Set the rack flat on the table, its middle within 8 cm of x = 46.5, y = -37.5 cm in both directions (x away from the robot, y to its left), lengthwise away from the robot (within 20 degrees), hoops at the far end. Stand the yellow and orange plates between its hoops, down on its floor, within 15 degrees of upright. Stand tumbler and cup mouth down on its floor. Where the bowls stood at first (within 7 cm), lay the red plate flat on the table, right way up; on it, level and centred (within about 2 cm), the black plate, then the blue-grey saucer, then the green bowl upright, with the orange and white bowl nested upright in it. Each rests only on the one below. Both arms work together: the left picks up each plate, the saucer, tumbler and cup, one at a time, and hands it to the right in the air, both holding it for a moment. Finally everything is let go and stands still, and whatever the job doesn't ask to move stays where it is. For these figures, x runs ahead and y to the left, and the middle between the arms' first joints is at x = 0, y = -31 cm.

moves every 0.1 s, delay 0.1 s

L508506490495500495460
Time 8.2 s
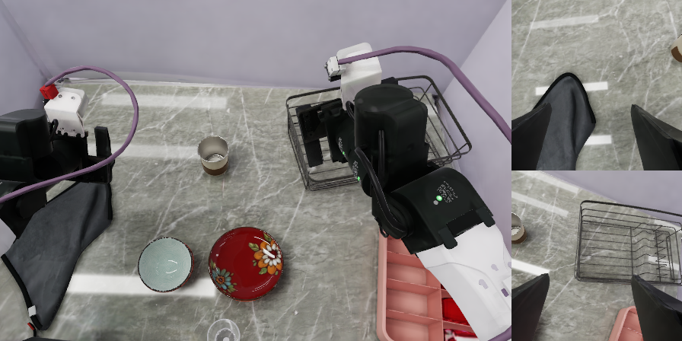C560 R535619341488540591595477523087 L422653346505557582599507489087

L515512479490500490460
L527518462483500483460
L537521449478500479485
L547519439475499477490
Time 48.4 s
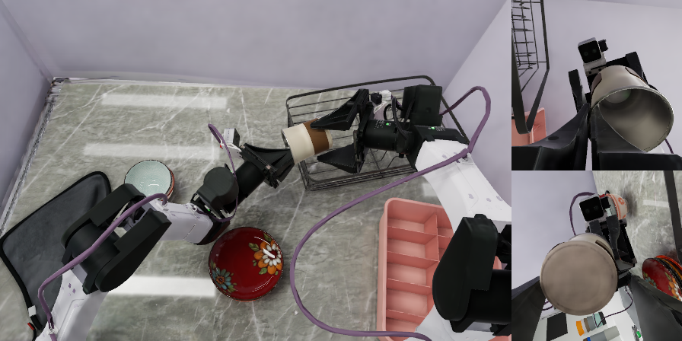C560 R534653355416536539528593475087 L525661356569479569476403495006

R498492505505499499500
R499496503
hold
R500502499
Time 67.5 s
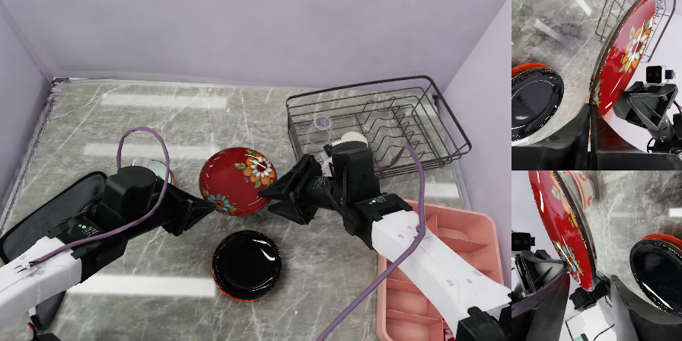C560 R509667329429555544547583471044 L480666326554558560539419543005

hold
hold
R500500499499500500460
R500500499499500500460
R500500500499500500469
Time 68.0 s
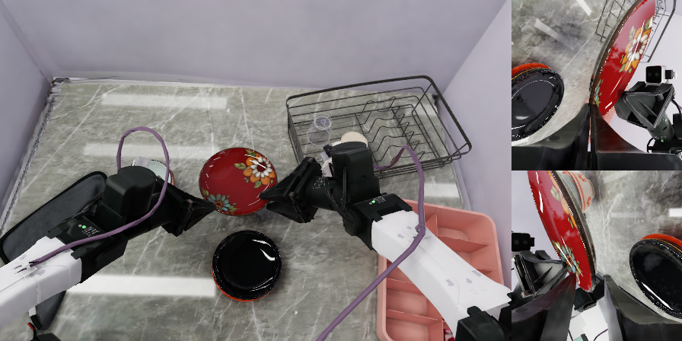C560 R509668329430556544547583469004 L480666326554558561539419543005

R499498499
R499498499
R499498499
R499498499
R499498499
R499498499
R499498499
R499498499
R499498499
R499498499
R499498499
R499498499
R499498499
R499498499
R499498499
R499498499
R499498499 L499500500500500500529
R499498499 L499500500500500500529
R499498500 L499500500500500500525
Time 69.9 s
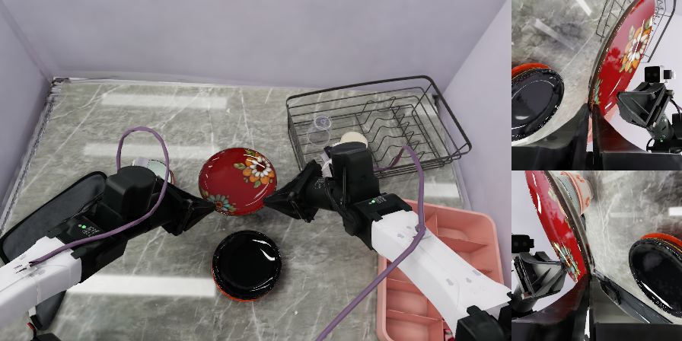C560 R509669328430558541548582468004 L480666326555558560539419543031

R499495505503500501497
R500493508504501502497 L499502499
R500493508504502502497 L499502499
R500493508504502502497 L499502499
R500493507504502502497 L499502499
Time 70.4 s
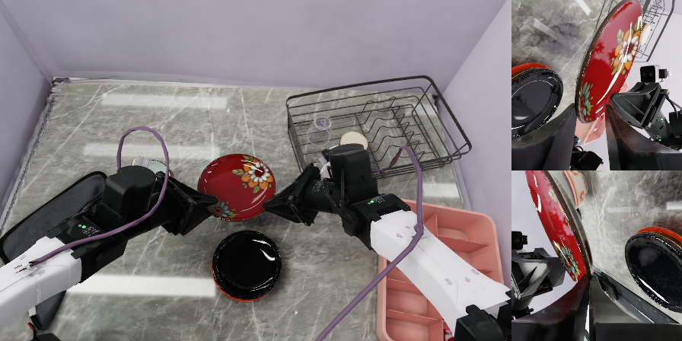C560 R509669327429558540549581468004 L480666326555558560539418543032

R500494506503502501497 L499502499
R501496504 L496501494498500501500
R501498503 L493501489497500502500
R497504494499494498497 L488498484497500502500
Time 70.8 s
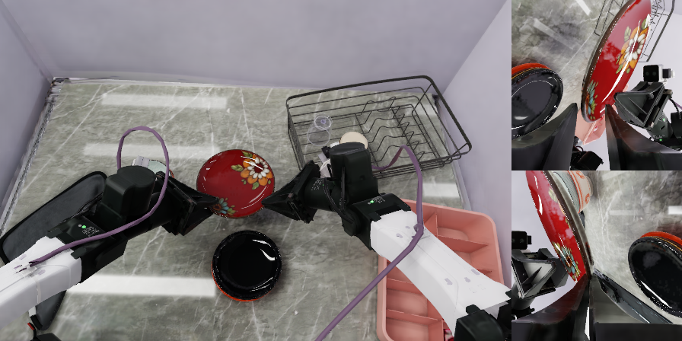C560 R508668328429556542548583471004 L480666326555558560539418543032

R492509486499487495497 L485494479497500502500
R482515475498476493497 L486492482498500501500
R473523464497466491497 L488493487499499501500
R464528455495457492497 L491500493
